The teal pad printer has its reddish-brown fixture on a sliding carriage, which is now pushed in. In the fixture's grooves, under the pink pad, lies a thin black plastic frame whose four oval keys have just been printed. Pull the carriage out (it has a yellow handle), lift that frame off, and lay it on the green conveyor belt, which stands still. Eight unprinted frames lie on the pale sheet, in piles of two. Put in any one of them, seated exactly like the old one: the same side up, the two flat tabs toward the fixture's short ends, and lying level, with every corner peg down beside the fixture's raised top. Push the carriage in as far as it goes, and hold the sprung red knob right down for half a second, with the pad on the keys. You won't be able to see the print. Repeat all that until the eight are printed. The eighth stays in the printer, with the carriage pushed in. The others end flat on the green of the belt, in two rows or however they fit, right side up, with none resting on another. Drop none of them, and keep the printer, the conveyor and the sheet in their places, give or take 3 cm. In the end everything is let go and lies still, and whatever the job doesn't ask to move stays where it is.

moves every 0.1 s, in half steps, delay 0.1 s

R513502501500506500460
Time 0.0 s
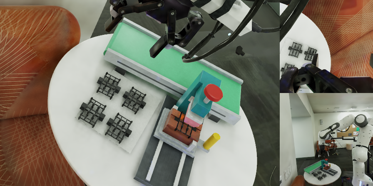C544 R535600367475596487403475498088e553497261

R523506502498512499460
R554512503497526501460
R577520505496538500468
R572518507497534501477
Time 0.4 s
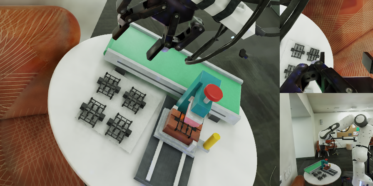C544 R538601367474596488403474504063e553497261

R576520507496538498486
R577520510496540498495
R566518509496536498500
R575520509496538498500
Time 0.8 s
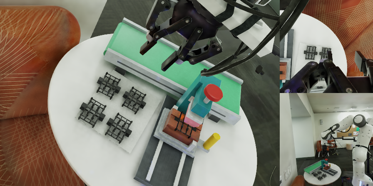C544 R550603367472596491406475522044e553497262

R582522510496542498500
R571520509496538498500
R575520509496540500500
R581522511496542500500
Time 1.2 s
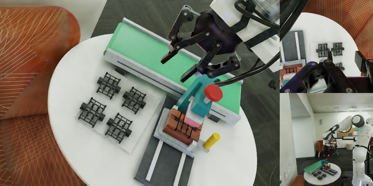C544 R561606368471596494411476540044e554497264

R569518513496538500500
R575518515496540500500
R580516518496544500500
R571514518497538501500
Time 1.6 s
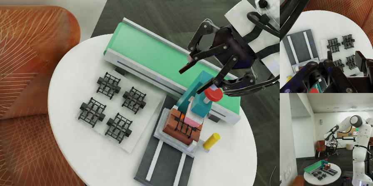C544 R572609368471596497420477556044e554497266

R578516517496540500500
R585518518496544500500
R573514519496538500500
R578516517496540500500
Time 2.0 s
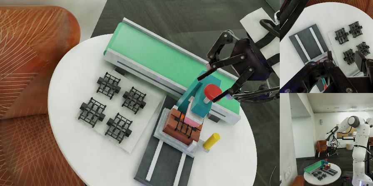C544 R583612369471596501432478570044e555497270

R585518518496542500500
R574516517496538500500
R582518518496540500500
R588520519496544500500
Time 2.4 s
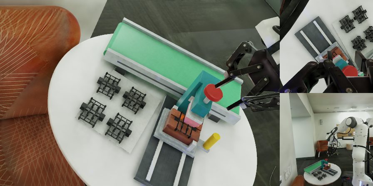C544 R594615369471596505447480582044e556497275

R577516519496538500500
R581524520496540500500
R584530524494542499500
R573528523496536500500
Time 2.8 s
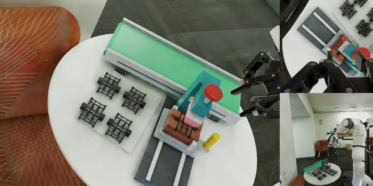C544 R604617371472596509463481591044e558498281

R572542529494540499500
R572552536494544499500
R560548532494538499500
R555558539494538499500
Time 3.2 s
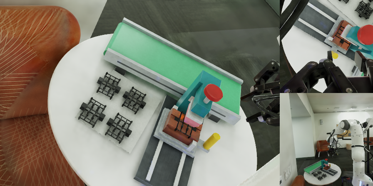C544 R613623373474596512481483597044e560501289

R550566543494542499500
R543558540495538497500
R537566544494540499500
R529566547494540499500
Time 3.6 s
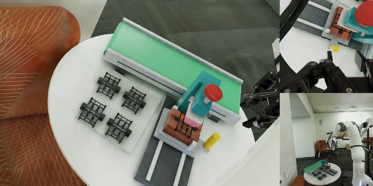C544 R619632378476596514499486599044e561505299

R523562546496538500500
R520558542496534498500
R519550540498528499500
R517540534498524499500
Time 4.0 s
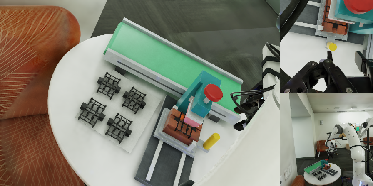C544 R621641382479597515516488598044e561509308

R517532530498522499500
R516524527500520500500
R513520524500516500500
R511518523500514500500
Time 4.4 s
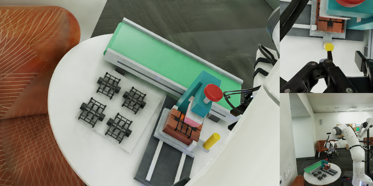C544 R622646385481597515525490596044e562513312

R511516523500514500500
R511518523500514500500
R510514520500512500500
R509510518503510499500
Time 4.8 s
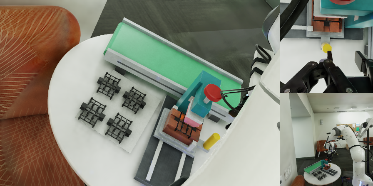C544 R622649386481597516529490595044e562514315

R508506515503508499500
R507502512503506499500
R507500512
R506500511
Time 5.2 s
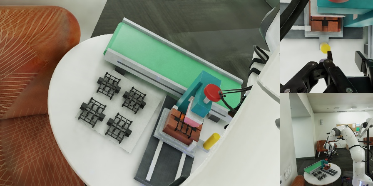C544 R623650387482597516531490595044e562515316

R507500510
R506502507
R503502504
hold
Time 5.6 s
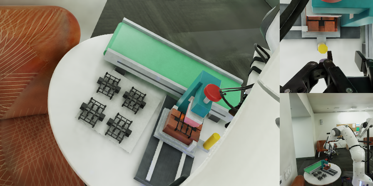C544 R623650388482597517533489594044e562515316

hold
hold
hold
R495506506500500500460
R490514511500500500460
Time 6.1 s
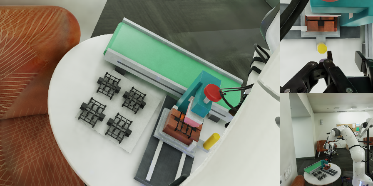C544 R623650389482597517533489594043e562516316

R488530516500500500460
R488544516500500500469
R492556512498498499477
R497564507498496499486
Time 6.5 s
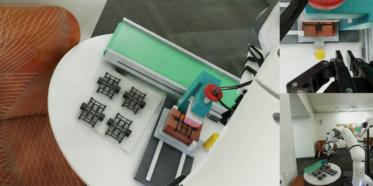C544 R621654391482597518534489594010e562517318

R500554496
R499544488
R497524479
R493508472
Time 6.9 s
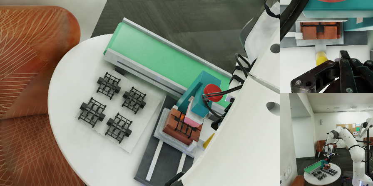C544 R620662390482597516534491594000e563521322

R486498458
R479494441
R468490421
R460484406
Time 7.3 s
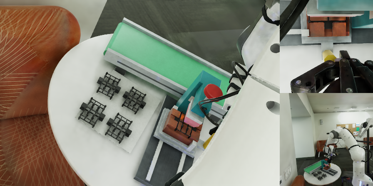C544 R620665386483597516534491594000e563521322

R458482410504496502500
R454482401503494504500
R450482395503494504500
R454482405503494504500
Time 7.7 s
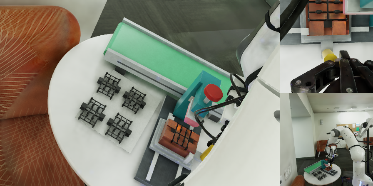C544 R617665376483597516534490593000e563517318

R453482403504494502500
R454482401504494502500
R457482413
R461482427
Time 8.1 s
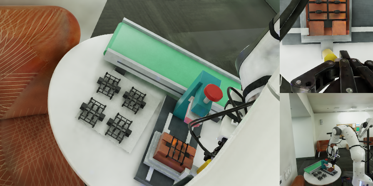C544 R613665365483597516534490594000e562513313

R469482448
R475484464
R480486473
R482488476
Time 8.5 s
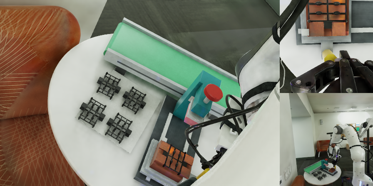C544 R611664360483597516534490594000e562510309

R482478483500496500500
R481468489499496497500
R477444502494496493500
R473426516489498490500
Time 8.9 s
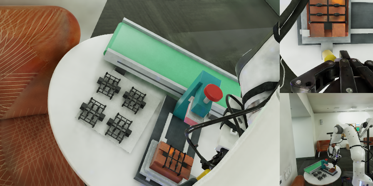C544 R610663360483597516533490594000e561509307

R458428518488500488540
R443438513490500489540
R431464496490500489540
R429482482490502489540
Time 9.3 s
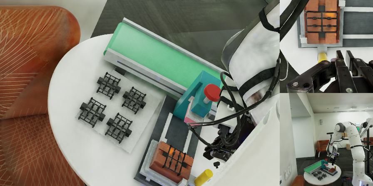C544 R606654364489599510532494595016e556505301

R428496475489502490540
R430500474489502490540
R450498479493500492540
R459504483494500493538
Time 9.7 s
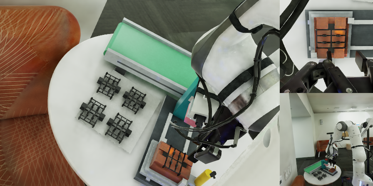C544 R596654362495600504532498595050e553503298

R467508485496500494530
R474510485496500494521
R481514489495500496513
R489516490495500496500
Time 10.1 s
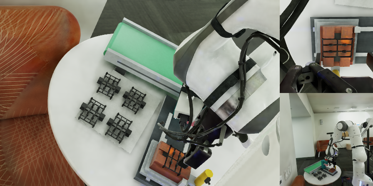C544 R591655361497600503533498595082e551503298

R494520493494500495500
R496522494494500493500
R497524496496500494500
R496526498
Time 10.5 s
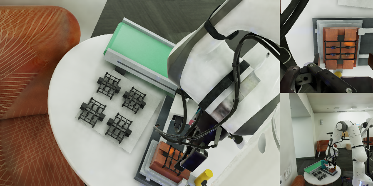C544 R590657360498600501533499594084e550503299

R496522498
R499516497
R501510498
R503506499
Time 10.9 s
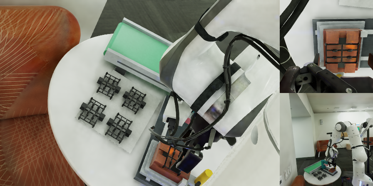C544 R590660360500600501533500594084e549504302

R503504499
R503504499
R503504499
hold
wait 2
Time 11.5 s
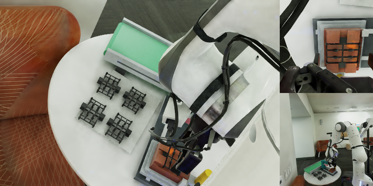C544 R590660359500600500533500594084e549505302

hold
hold
hold
R499504502
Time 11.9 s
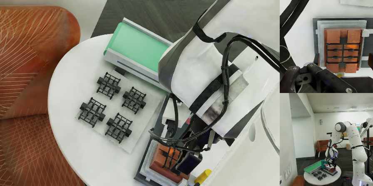C544 R590660359500600500533500594084e549505303

R499508502
R499514502
R500518500
R502522501
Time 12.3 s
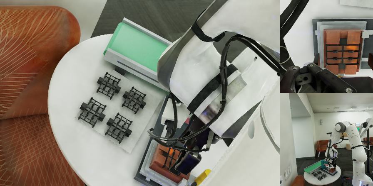C544 R590661360500600501533500594084e549505304

R502518501
R502516501498498499500
R501516503
R501510503
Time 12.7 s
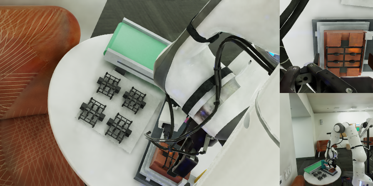C544 R589664360500600500532500595084e549507306

R502506501
hold
hold
hold
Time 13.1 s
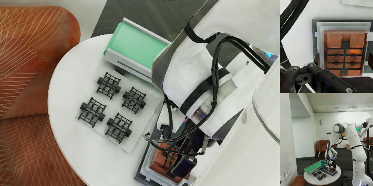C544 R590665360500600500532500595084e549507308

hold
R501500503500500500460
R499500502500500500460
R500500500500500500460
R500500500500500500460
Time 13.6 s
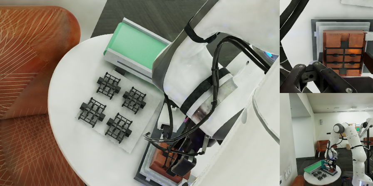C544 R590665360500600500532500595068e549507308

R500500500500500500460
R499500497500500500460
R499500497500500500460
R499500497500500500460
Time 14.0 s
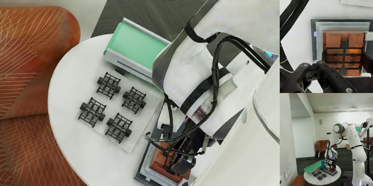C544 R590665360500600500532500595062e549507307

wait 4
R499492497
R499482497
R500466496500496500490
R502450496500492500490
R522428495499480502490
R543414494500470504490
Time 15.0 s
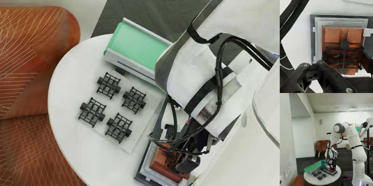C544 R592663360502600500528500596062e549506306

R563416492499464506490
R571422494499462506490
R571436496499462506490
R574446508497462505490
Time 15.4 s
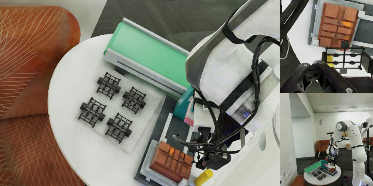C544 R602653360502600501511499599062e553503298

R576454518496460505490
R574460526496462503490
R574468541495462502490
R570478553495462502490
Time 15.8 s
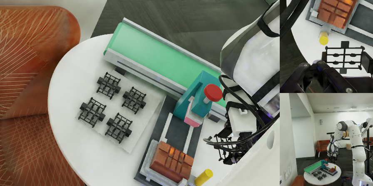C544 R614646363501600502492498600062e556503296

R564488561493464501490
R559496572493462501490
R555502581493462501490
R550504581493464501490
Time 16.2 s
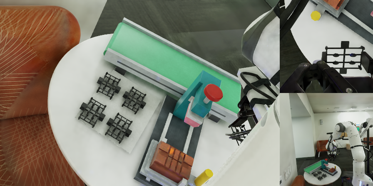C544 R623643371501600503473498596062e558506302

R545508587493464501490
R541512592493462501490
R535512591495464502490
R530514596495462502490
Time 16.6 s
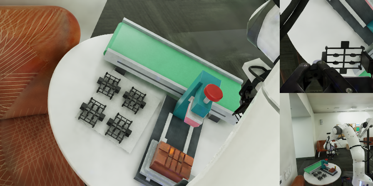C544 R629644384501600502455499589062e560512312

R525516598495462502490
R523516597495464502490
R520518598495464502490
R517518601495462502490
